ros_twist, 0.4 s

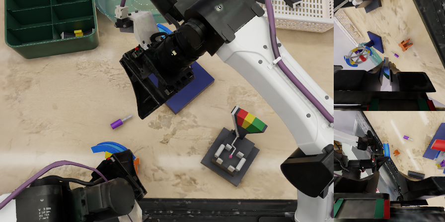R 222 35 258, -20 59 -78, 67 -50 -55, 62. L 143 91 132, 48 -45 -75, -47 59 -66, 15. Camera -2 -2 848, 33 1 -94, 1 -100 -1

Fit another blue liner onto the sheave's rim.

right_twist: {linear: {x: -0.023, y: 0.025, z: -0.093}, angular: {x: -0.07, y: 0.25, z: -0.01}}
right_gripper: {position: 0.062}
left_twist: {linear: {x: -0.040, y: -0.050, z: -0.007}, angular: {x: 0.04, y: -0.10, z: -0.24}}
left_gripper: {position: 0.000}
